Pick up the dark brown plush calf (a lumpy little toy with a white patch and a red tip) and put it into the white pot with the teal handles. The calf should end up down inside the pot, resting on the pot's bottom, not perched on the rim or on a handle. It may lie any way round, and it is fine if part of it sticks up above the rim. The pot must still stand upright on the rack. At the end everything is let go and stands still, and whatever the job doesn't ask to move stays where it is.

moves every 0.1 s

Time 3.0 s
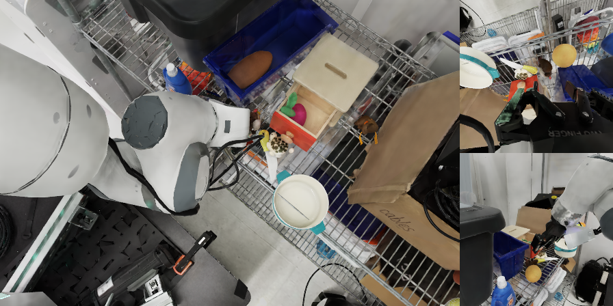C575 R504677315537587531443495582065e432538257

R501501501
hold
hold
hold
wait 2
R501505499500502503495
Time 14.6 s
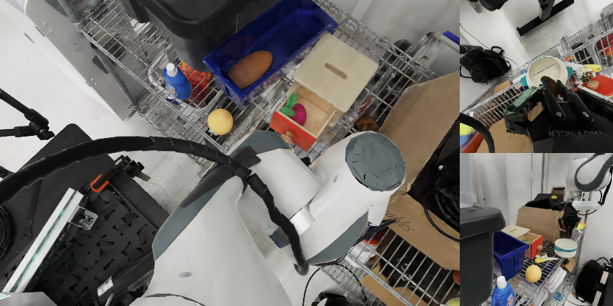C575 R538676271500600500467500594028e462541215

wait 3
R498508501
R495516501
R494531501
R494543502
R498548504
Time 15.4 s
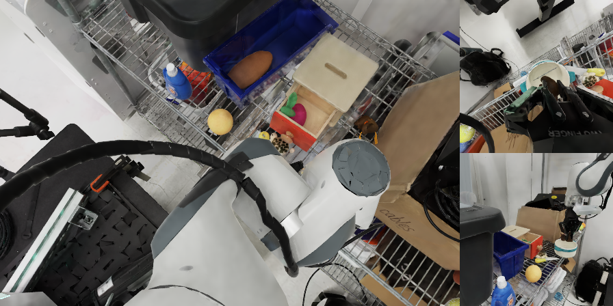C575 R535682270499600499469500595028e463542216

R501550505
R504544505
R507537506
R510528506
R511521507
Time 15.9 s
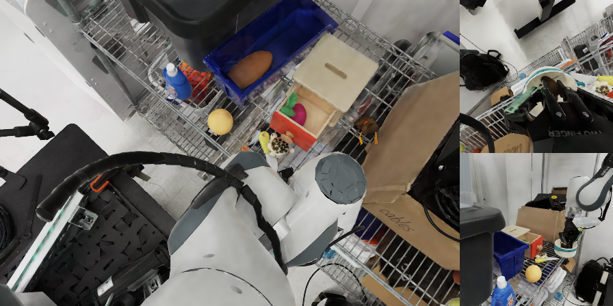C575 R533694270498600500469500595027e467548218

R511516507
R510512506
R510511506
R510510506
R509510506
R509510505
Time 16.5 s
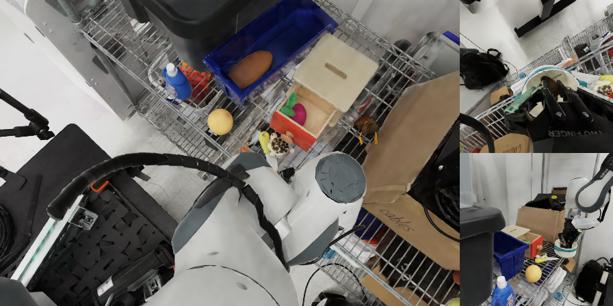C575 R534696271499600500468500595027e468550218

R507510505
R505508504
R503504502
R502501501
hold
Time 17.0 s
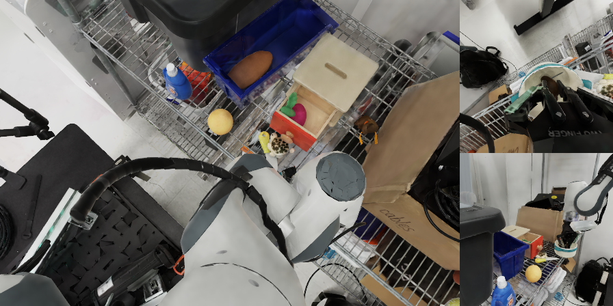C575 R536698272500600500468500595027e470553219

R499497500
R498497499
R498498499
R498498499
R498498499
R498498499
R498498499
R498498499
R498498499500500500525
R498498499500500500525
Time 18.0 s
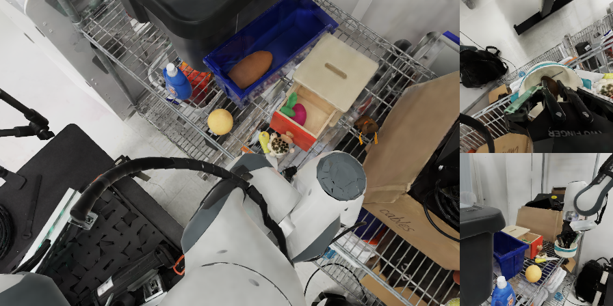C575 R536698272500600500467500595031e470553219

R498497499500500500525
R498497499500500500518
R498493499500500500509
R498489499
R497476499
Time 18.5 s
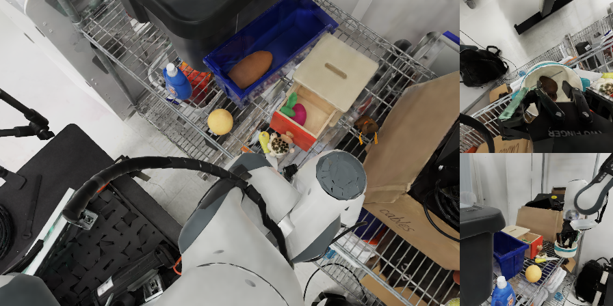C575 R536696272501600500467500594053e469551218

R496465499
R492453497
R488445495
R485442493500501503535
R483443492500500503535
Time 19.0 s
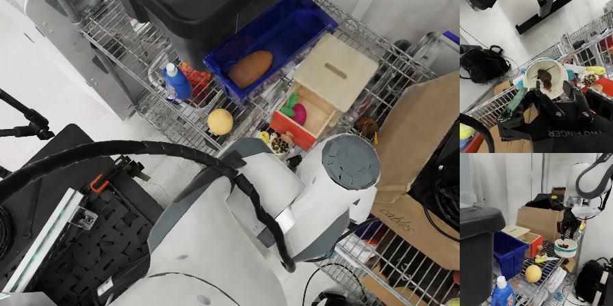C575 R535679272503600500469501595060e461541217

R484455492500499503532
R485467492500499503522
R488482494501498503513
R491493496501498504500
R494498498502498504500
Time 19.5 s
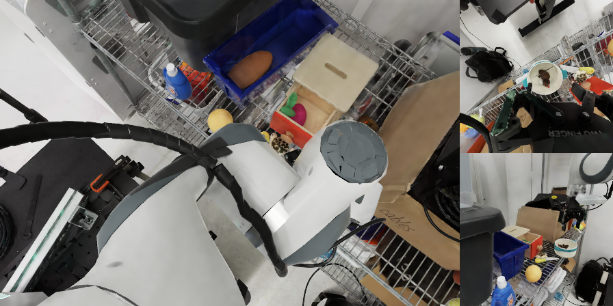C575 R532669271503600498469503595087e454533216

R496500499502499504500
R497500500502499503500
R497500500502499503500
R498499501502499503500
hold
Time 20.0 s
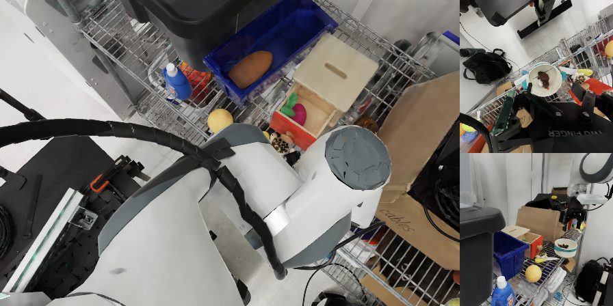C575 R531669270500600500468500595087e454533215

hold
hold
R502500501
R502501501
R502501501
R502501501
R502501501
R502501501
R502501501
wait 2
R500502501
R500502501
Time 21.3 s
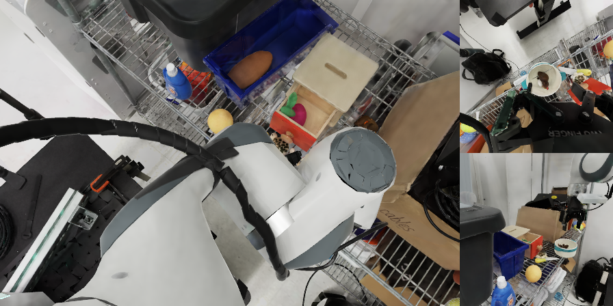C575 R531669270499600500468500595087e454533215

hold
hold
hold
hold
hold
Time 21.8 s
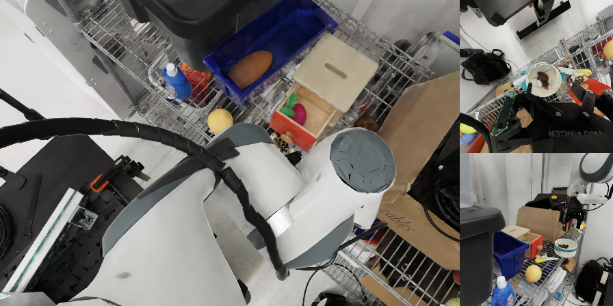C575 R531669271499600500468500595087e454533215

done
